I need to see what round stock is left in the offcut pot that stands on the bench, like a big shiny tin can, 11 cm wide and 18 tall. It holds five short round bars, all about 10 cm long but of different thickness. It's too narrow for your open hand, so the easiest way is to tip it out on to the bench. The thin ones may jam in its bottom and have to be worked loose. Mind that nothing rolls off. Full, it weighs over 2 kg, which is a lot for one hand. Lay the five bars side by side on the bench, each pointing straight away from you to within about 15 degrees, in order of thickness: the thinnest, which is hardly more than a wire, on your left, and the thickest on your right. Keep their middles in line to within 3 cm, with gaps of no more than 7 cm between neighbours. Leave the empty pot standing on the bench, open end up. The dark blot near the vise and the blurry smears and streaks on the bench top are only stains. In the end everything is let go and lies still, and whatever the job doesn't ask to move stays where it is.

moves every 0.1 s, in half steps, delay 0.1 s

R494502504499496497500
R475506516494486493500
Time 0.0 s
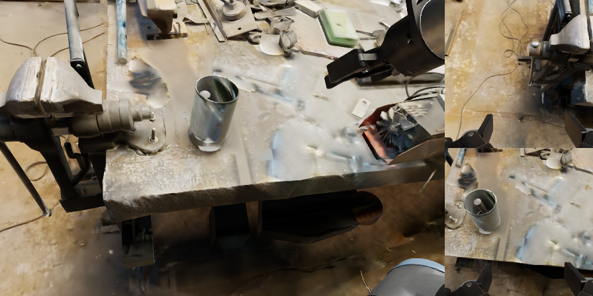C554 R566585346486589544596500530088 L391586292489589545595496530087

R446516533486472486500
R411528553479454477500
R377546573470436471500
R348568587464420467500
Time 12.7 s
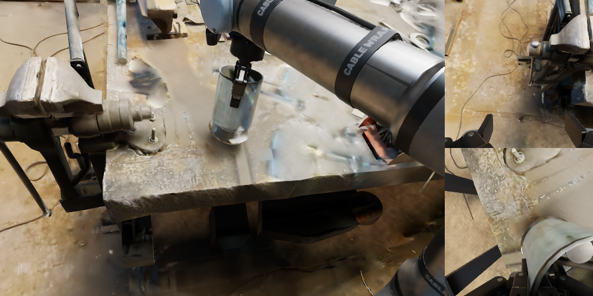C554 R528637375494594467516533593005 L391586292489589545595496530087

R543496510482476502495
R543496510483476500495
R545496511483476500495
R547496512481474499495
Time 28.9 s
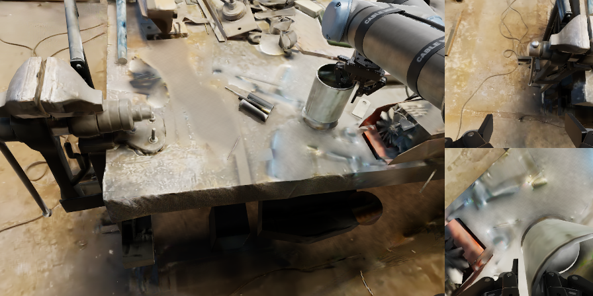C554 R611646402509599495412510547026 L391586292489589545595496530087

R489376506
R487364506
R487360506
R490390503
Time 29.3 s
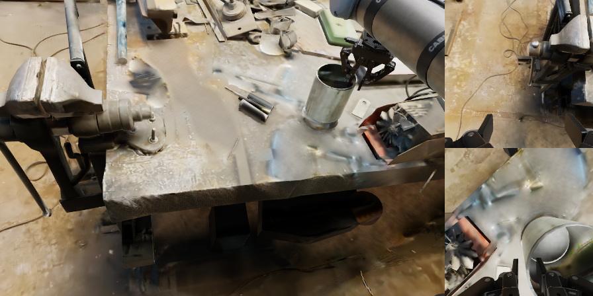C554 R610634403509599495412510547026 L391586292489589545595496530087

R493424502
R496454500
R498476499
R498486499
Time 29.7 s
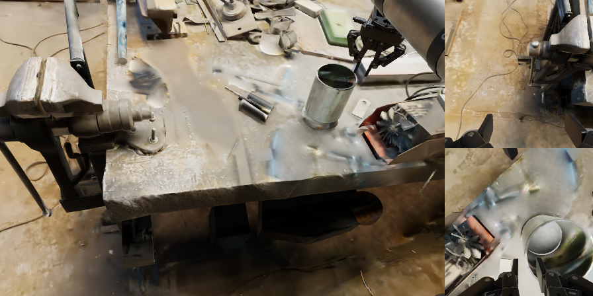C554 R609624404509599495412510547026 L391586292489589545595496530087

R498492499
R498494499
hold
hold
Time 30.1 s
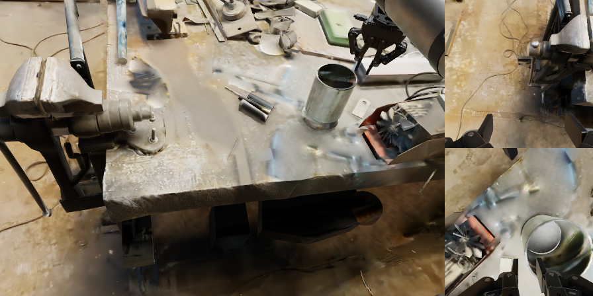C554 R609622403509600495412510547026 L391586292489589545595496530087

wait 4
R495504502502506501500
R489504502502512501500
R480506503504520501500
R471508504505530504500
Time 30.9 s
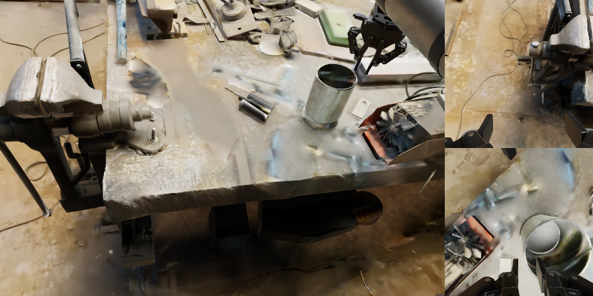C554 R608622404508600496414509549026 L391586292489589545595496530087

R462508504507538505500
R453510505509546505500
R447510505510554508500
R438512504510562508500
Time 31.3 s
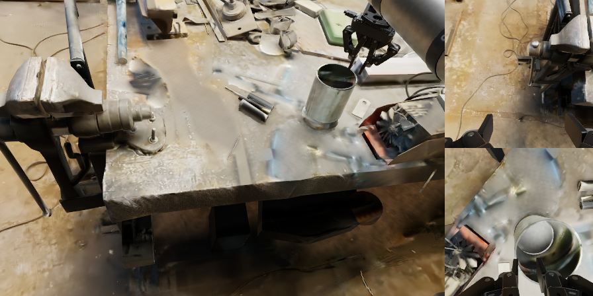C554 R603623404506600497423506563026 L391586292489589545595496530087

R434512504509568510500
R428514504508572512500
R424514503508576514500
R422514502507578516500
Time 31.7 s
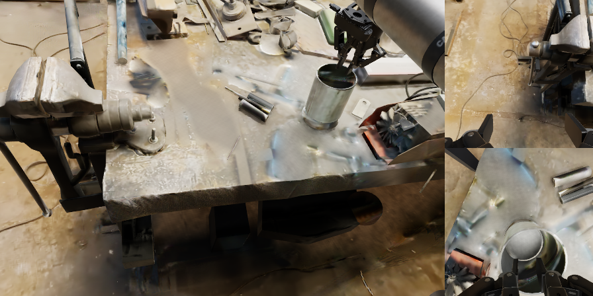C554 R596625405502600500440501580026 L391586292489589545595496530087

R421512499507580516500
R419512499506582517500
R418512496504582517500
R418512496502580518500
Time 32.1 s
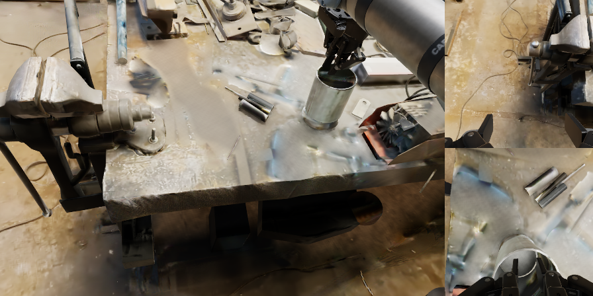C554 R585626405495600504474495596026 L391586292489589545595496530087

R420510495502578518500
R423510494499576519500
R428508493497572518500
R433508491497568518500
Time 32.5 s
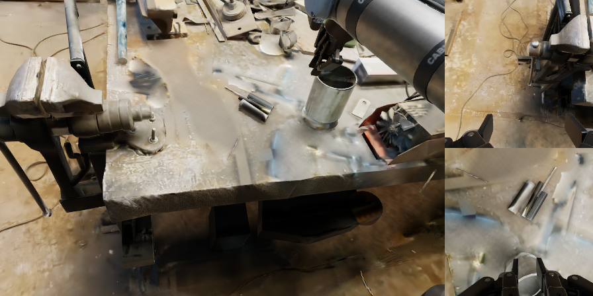C554 R576628404489599507507494600026 L391586292489589545595496530087

R437508491495564518500
R443506491496558516500
R450506491495550513500
R458504492496542511500
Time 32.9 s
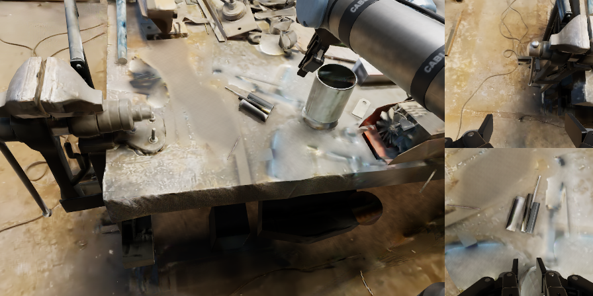C554 R569628403485599509530496595026 L391586292489589545595496530087

R466504493496534509500
R476502495497524507500
R484502496498516506500
R492500499499508504500
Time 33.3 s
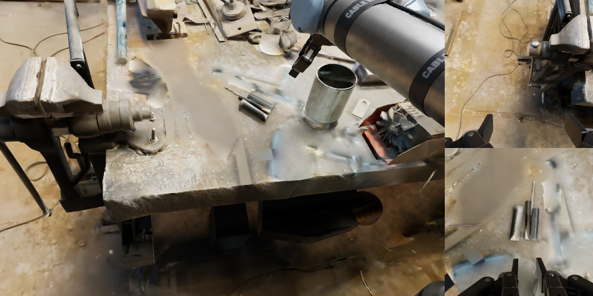C554 R565629403482598509545500589026 L391586292489589545595496530087

R496500499
hold
hold
hold
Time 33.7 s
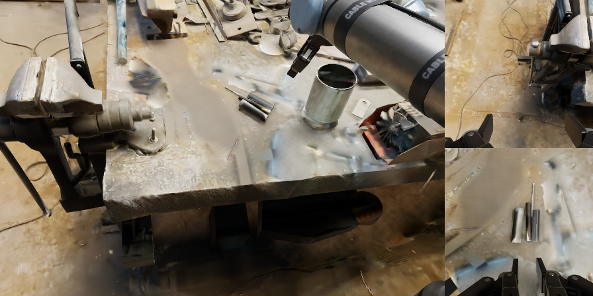C554 R564629402481598509547500588026 L391586292489589545595496530087

hold
R488548504496504494500
R461652506486514480500
R438752500479522466500
R443734497481520467500
R447724488483520467500
R464654488488512476500
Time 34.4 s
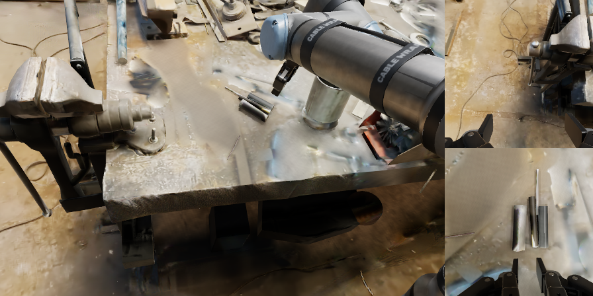C554 R558654403493600503554501584026 L391586292489589545595496530087

R478598489493508484500
R488556493495504492500
R495528496
R498516499
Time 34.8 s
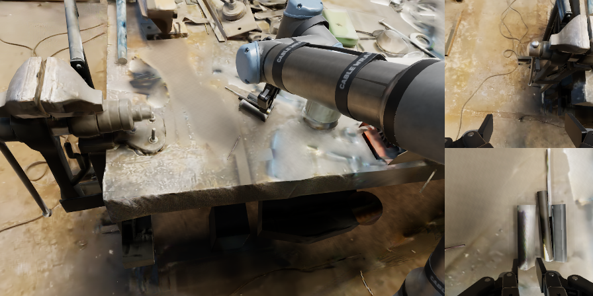C554 R555665402499600500557500582026 L391586292489589545595496530087

R500508500
R500506500
hold
hold
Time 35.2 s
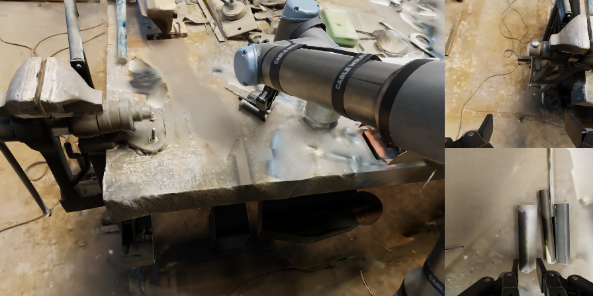C554 R555667401500600499557501582026 L391586292489589545595496530087

hold
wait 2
R500500500502500501510
R500502500502500501510
R500504500502500501510
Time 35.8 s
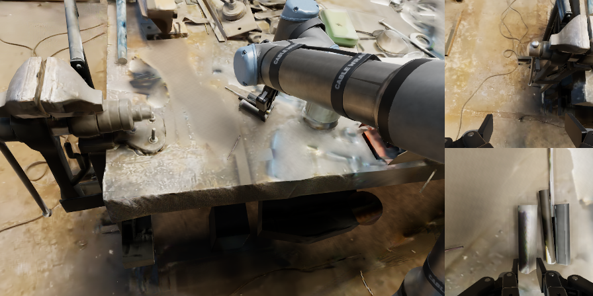C554 R555667402500600499557501582026 L391586292489589545595496530087

R500506500500500500510
R500506500
R500506500
R500508500
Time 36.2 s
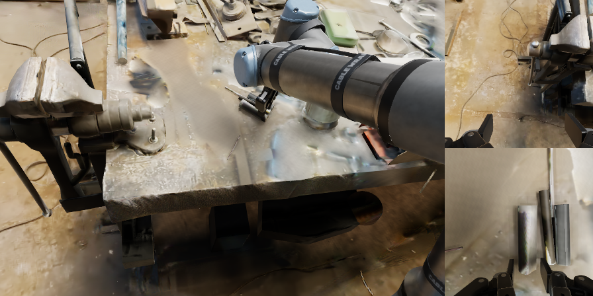C554 R555667402500600500557500582036 L391586292489589545595496530087

R500510500
R500510500
R500510500
R501512498
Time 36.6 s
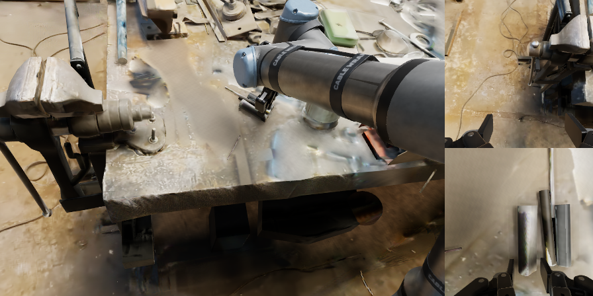C554 R555668402500600500557500582036 L391586292489589545595496530087

R501512498
R501512498
R501512498
R501512498
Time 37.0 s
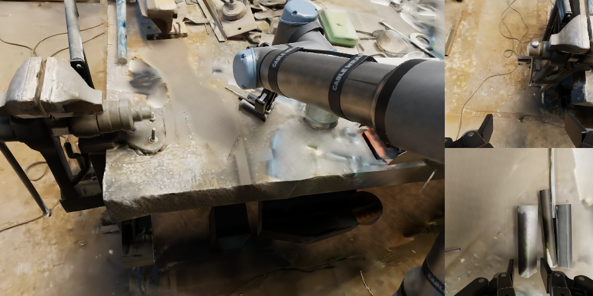C554 R555669402500600500557500582036 L391586292489589545595496530087

R501512498
R501512498
R501510498
R500510500
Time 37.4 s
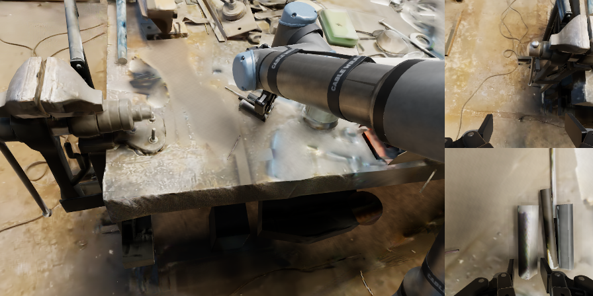C554 R555670402500600500557500582036 L391586292489589545595496530087

R500510500
R500512500
R501512498
R501512498
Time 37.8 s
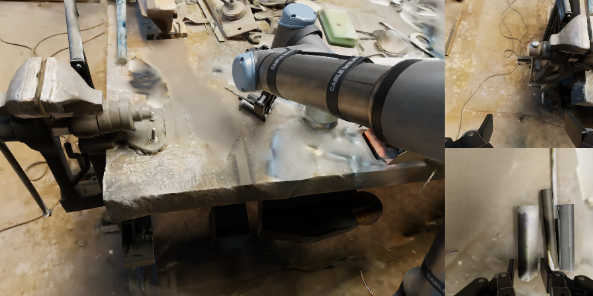C554 R555671402500600500557500582036 L391586292489589545595496530087

R501512498500502500500
R501512498
R501512498
R501512498
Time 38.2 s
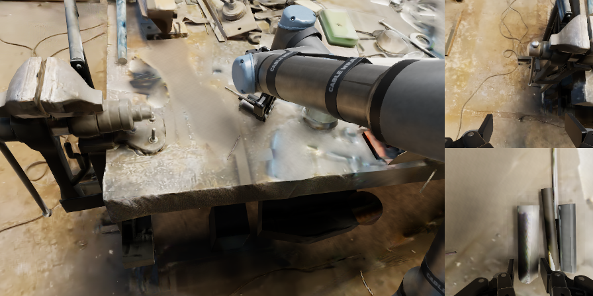C554 R555672402500600500557500582036 L391586292489589545595496530087

R501510498
R501510498
R500510500
R500510500
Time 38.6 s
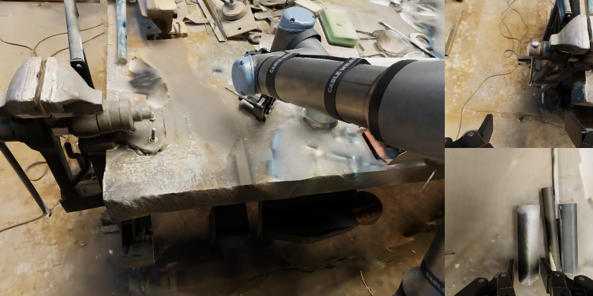C554 R555673402500600500557500582036 L391586292489589545595496530087

R500510500
R501512498
R501512498
R501512498
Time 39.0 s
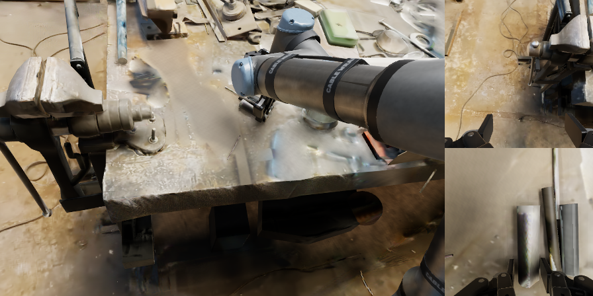C554 R555674402500600500557500582036 L391586292489589545595496530087

R501512498
R501512498
R501512498
R501512498
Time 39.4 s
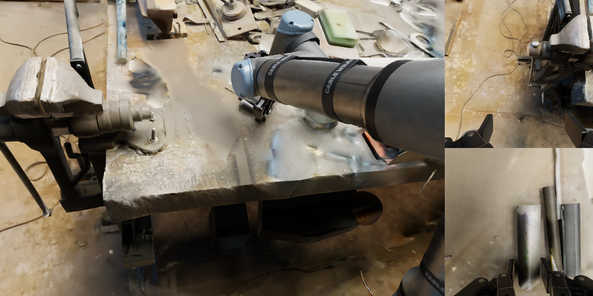C554 R555675402500600500557500582036 L391586292489589545595496530087

R501510498
R500510500
R501510498
R500500500
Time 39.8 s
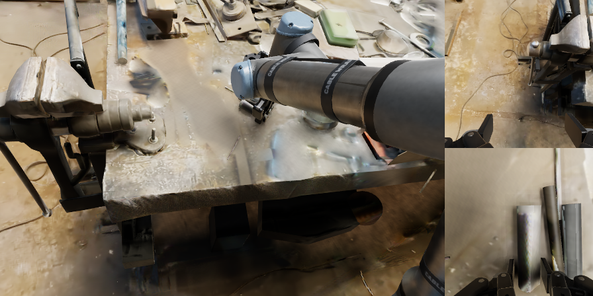C554 R555675402500600500557500582036 L391586292489589545595496530087

hold
R501498498
R501496498
R501494498
R501494498
R500496500500500500464
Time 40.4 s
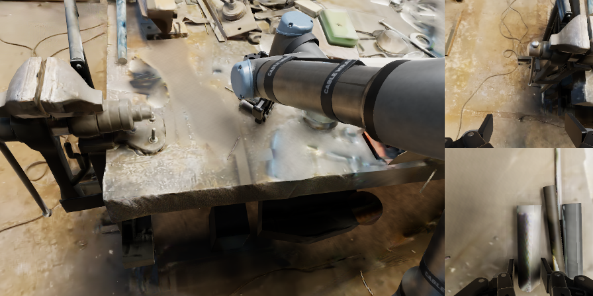C554 R555675402500600500557500582036 L391586292489589545595496530087

R500496500502500501464
R500496500502500501464
hold
R500500500500500500472
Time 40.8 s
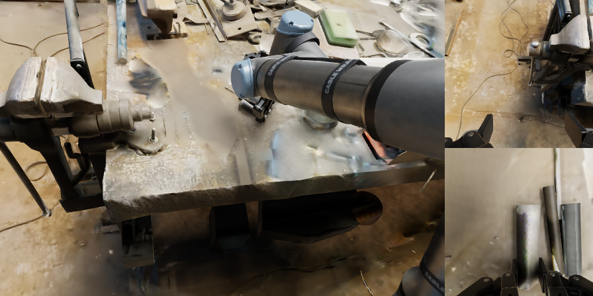C554 R555675402500600500557500582028 L391586292489589545595496530087

R500500500500500500472
R500500500500500500472
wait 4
R500480500
R500460500
R500440500
R499426502
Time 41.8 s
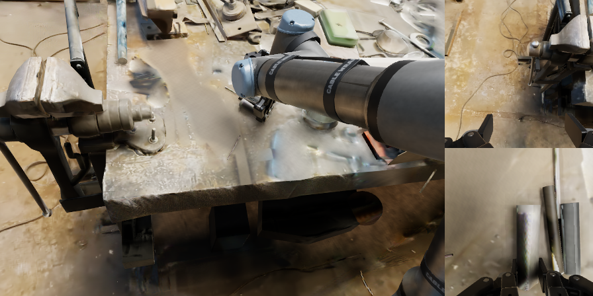C554 R555672401500600500557500582028 L391586292489589545595496530087

R500440500
R500458500
R500476500
R500486500
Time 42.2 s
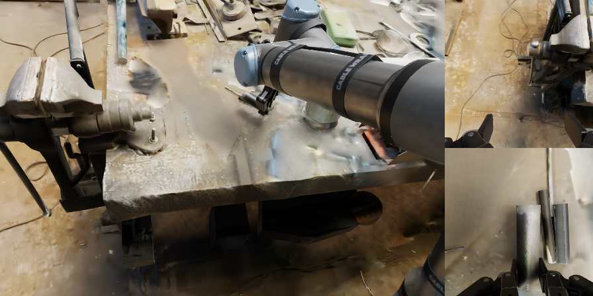C554 R555666401500600500557500582028 L391586292489589545595496530087

R500492500
hold
hold
hold
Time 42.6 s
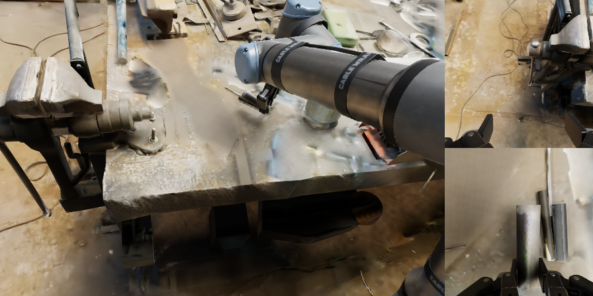C554 R555664401500600500557500582028 L391586292489589545595496530087

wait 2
R504504512500504500490
R516504547500516500490
R535506593500532500490
R563512642498552499490
R594520684498568499490
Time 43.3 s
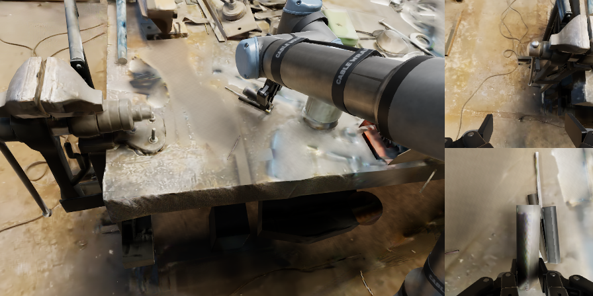C554 R557664408500600500564500577028 L391586292489589545595496530087

R621530708498580499490
R645540713498586499490
R619536662500566500490
R624540645500564500490
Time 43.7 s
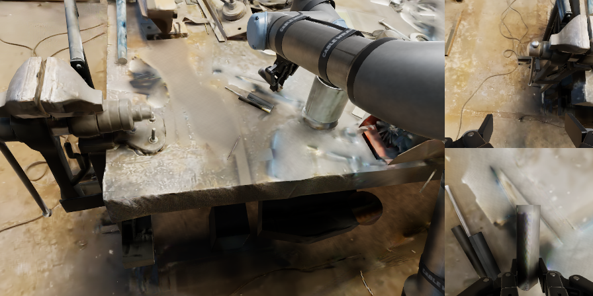C554 R569667430500600500583500556028 L391586292489589545595496530087

R615538618500554500490
R597534593500546500490
R572526564498532499490
R546518537498520499490
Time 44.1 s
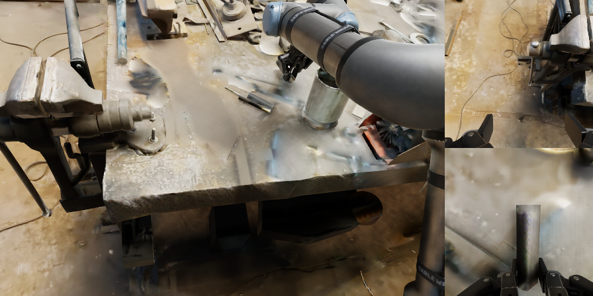C554 R582670445500600501593500536028 L391586292489589545595496530087

R525512518498510499490
R514510508
R507508503
R504506500
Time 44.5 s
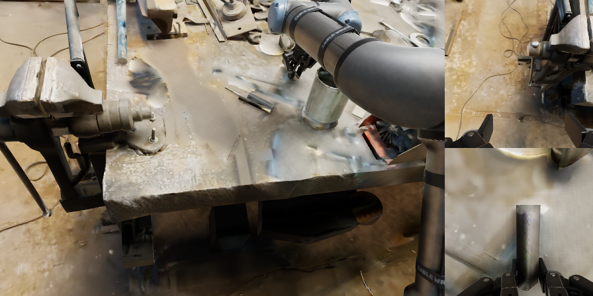C554 R586672449500600500595500530028 L391586292489589545595496530087

R503504499
R503504499
hold
hold
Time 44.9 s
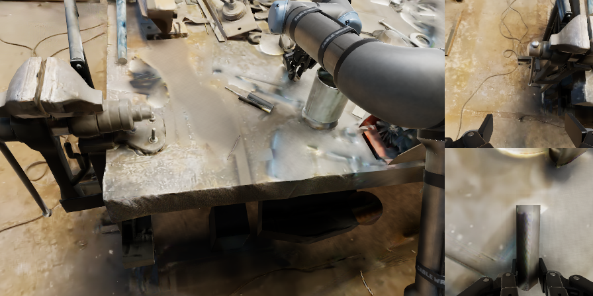C554 R586672449500600500596500529028 L391586292489589545595496530087

hold
R498500499
R498502499
R498504499
R497506501
R497508501
R499508502
R498510499
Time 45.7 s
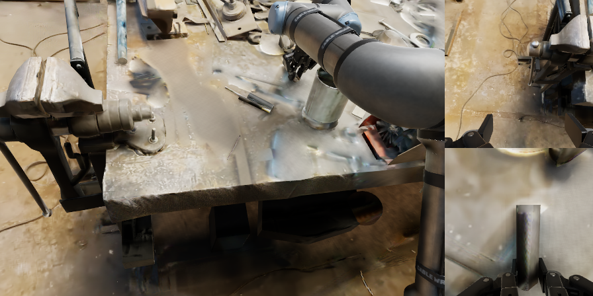C554 R587673449500600500596500529028 L391586292489589545595496530087

R498510499
R498508499
R498506499
R499504502
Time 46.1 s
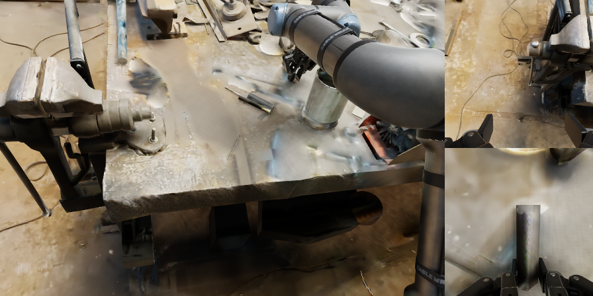C554 R587674449500600500596500530028 L391586292489589545595496530087

R499504502
R499502502
hold
hold
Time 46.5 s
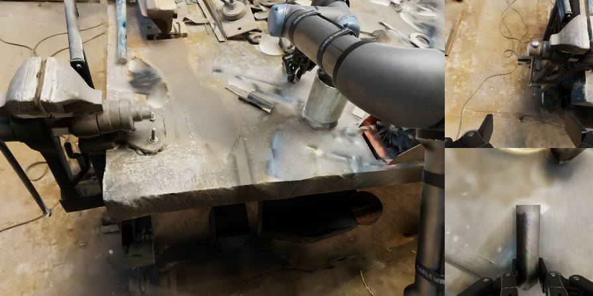C554 R587675449500600500596500530028 L391586292489589545595496530087

hold
R498498499500500500514
R498498499500500500509
R499474497500500500509
R501450498500500500509
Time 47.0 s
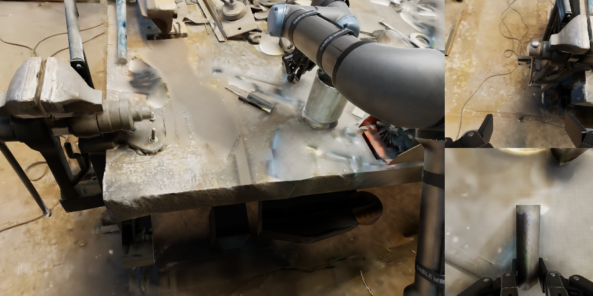C554 R586675449500600500596500530029 L391586292489589545595496530087

R501424498500500500508
R500406500
R500422500
R500444500
